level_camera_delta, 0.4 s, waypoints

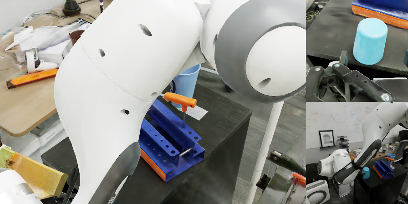R -153 647 487, 40 49 77, 89 0 -45, 88. Camera 735, 0 65 76, 100 0 0

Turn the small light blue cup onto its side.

R528543537500500500500
